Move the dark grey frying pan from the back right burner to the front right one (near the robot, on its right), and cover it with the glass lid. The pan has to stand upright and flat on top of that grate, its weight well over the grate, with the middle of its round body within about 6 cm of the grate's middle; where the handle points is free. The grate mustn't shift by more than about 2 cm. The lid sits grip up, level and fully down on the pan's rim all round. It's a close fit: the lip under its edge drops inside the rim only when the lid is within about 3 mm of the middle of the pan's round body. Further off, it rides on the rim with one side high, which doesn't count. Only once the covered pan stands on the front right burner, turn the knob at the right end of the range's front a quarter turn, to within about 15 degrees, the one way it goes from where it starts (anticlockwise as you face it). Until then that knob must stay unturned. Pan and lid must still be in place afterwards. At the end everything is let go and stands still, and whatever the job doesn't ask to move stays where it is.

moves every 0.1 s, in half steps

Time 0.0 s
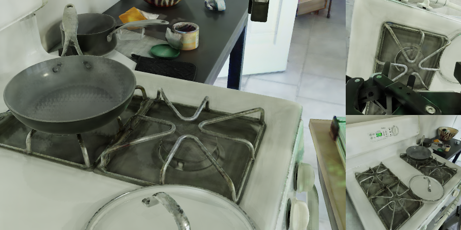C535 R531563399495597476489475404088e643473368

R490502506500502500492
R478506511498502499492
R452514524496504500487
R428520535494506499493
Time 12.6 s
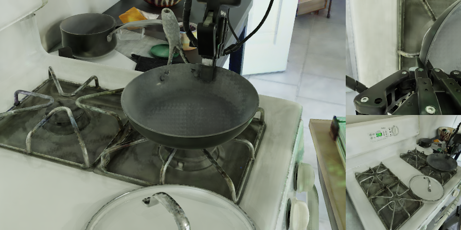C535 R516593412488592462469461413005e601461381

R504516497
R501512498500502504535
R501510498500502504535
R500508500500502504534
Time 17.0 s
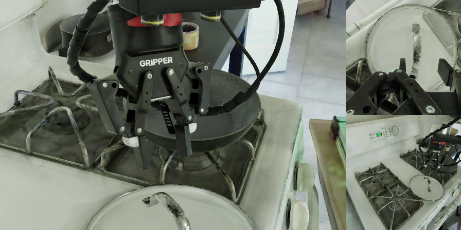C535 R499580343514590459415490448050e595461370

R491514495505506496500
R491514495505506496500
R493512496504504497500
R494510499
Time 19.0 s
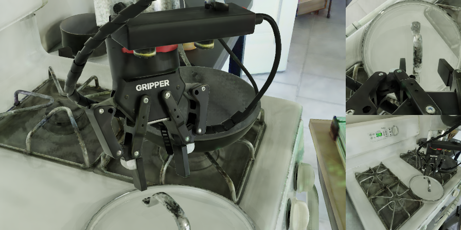C535 R499588341516591461414494450050e589461369

R511568467
R509558473
R504538481
R502526488
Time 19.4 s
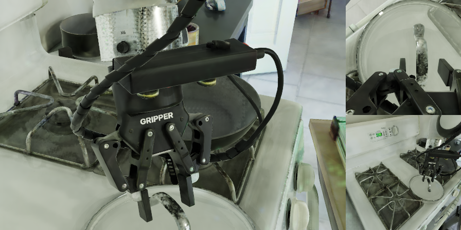C535 R500595338517591461413495450050e585462368

R501516489495500502460
R502512492495500502460
R502510492494498503460
R502510492494498503461
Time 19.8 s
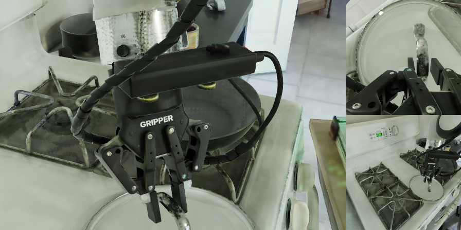C535 R500595337517590461413495450025e584462368

R502510492494500503471
R504510493496500503480
R503506495497500501484
R505502496500500500484
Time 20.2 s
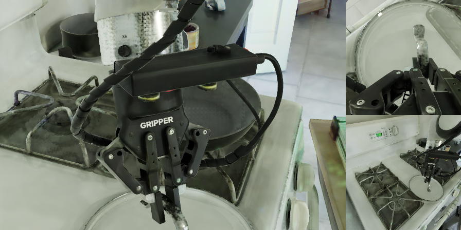C535 R500596337516590459413493451017e584462368

R504486493500498500484
R502470488
R502436480500496500490
R500400475500492500490
R501362482502486501490
R503336495503482502490
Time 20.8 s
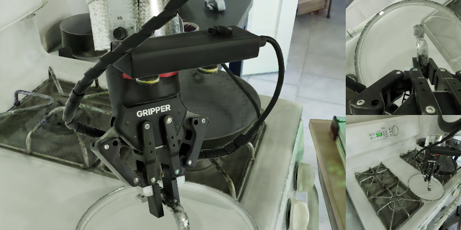C535 R500587333517590460417492446017e588461368

R508344530505478503490
R516364562507474504490
R520406594507474504490
R522438611505474503490
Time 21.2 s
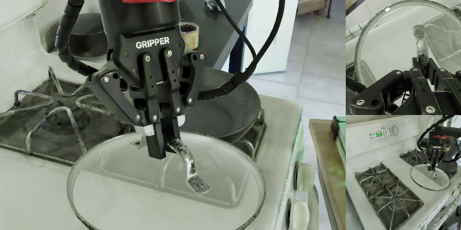C535 R500572339518591464425490435017e598461370

R523462618504474500490
R519470589503480499490
R518474586503480499490
R519472589504478500490
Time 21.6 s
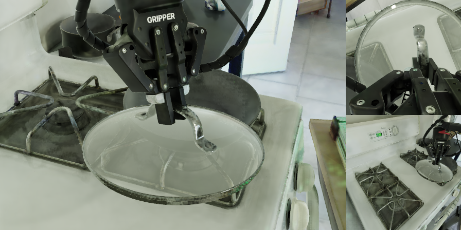C535 R502571352520592467432489428017e599461371

R521472601504476500490
R519470589504480500490
R519468593504480500490
R520468599504478500490
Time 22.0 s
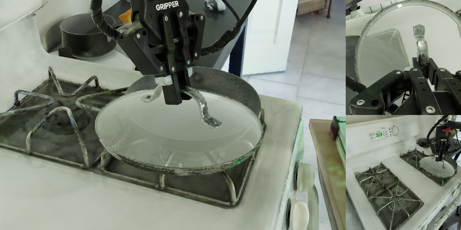C535 R504572364521593470440489421017e599461372

R522468604504476500490
R520468591504480500490
R517470583503482499490
R516470573504482497490
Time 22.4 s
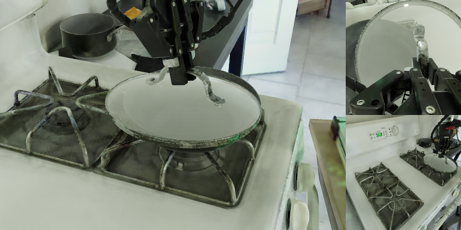C535 R505572375522594473448488416017e600461373

R516470569504484497490
R515472563504486497490
R512472555504488497490
R511472550505490496490
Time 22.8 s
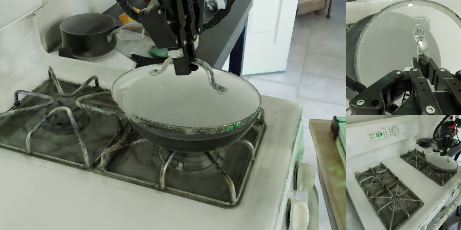C535 R506572381522594475453488413017e600461374

R511472545503492495490
R510472543503492495490
R510472543503492495490
R511474545503494495490
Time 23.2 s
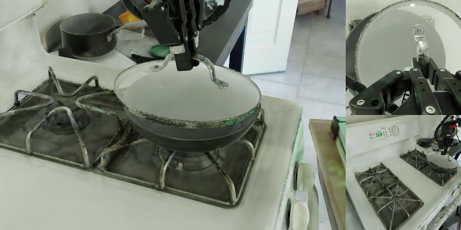C535 R507572384522594476456488411017e600461374

R511474541503494495490
R510472535503496495490
R508472530503496495490
R508472527503498495490
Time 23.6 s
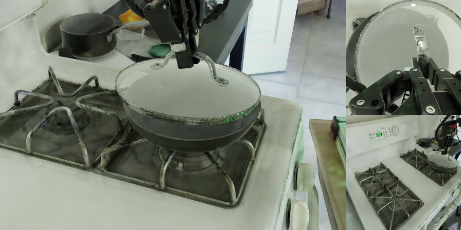C535 R507572386522595476457488411017e600461374

R509472526503498495490
R509472526503498495490
R507476520503498495490
R507482513
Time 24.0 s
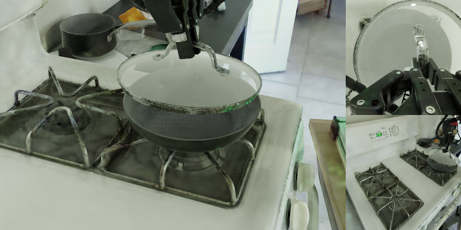C535 R507570388524595478457489410017e600461374

R504492505
R504498500
R504502497
R502504497
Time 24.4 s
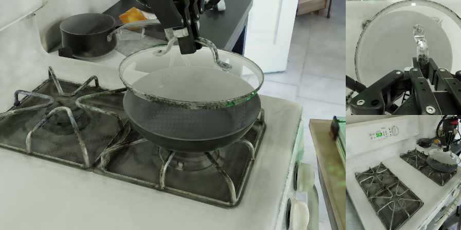C535 R508568389525594478458490410017e599461374

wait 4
R499512497
R499522497501500498490
R499532497
R499540497
R497540501
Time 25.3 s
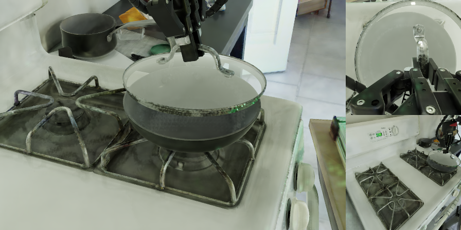C535 R509572389528594478457491410017e597461374

R495538502
R495530504
R496526507502500505490
R497522510502500505490
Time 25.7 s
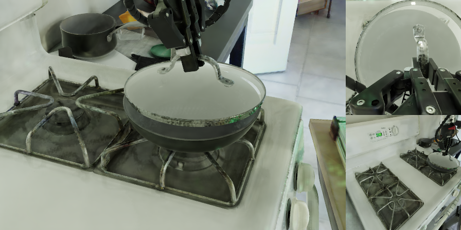C535 R509575389528593478458492410017e595461375

R498520515502502505490
R500520516503502506490
R499520518503502506490
R499518513506500506490
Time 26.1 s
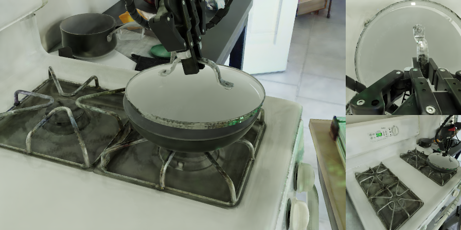C535 R509577391528594479458492410017e595461375

R499518511508500502490
R498518508511500501490
R497520505513502501490
R496522503514502499490
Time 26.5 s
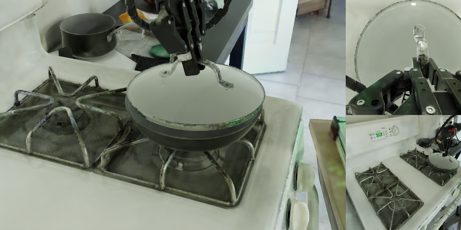C535 R510578392529594482459495409017e594461375

R496522500516504500490
R496520500513504501490
R497516501511506501490
R496512503508506502490
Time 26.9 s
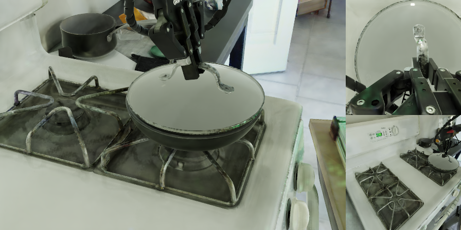C535 R510579391530594486459499409017e593461374

R496512503505506503490
R496510503505504503490
R499510502505504503490
R499506502
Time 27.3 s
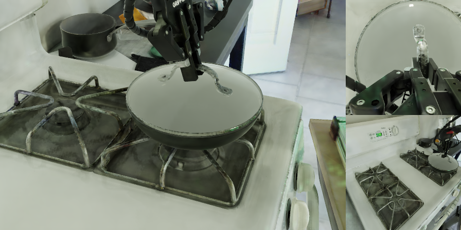C535 R509580392530595487458501409017e593461374

R500504500
hold
hold
hold
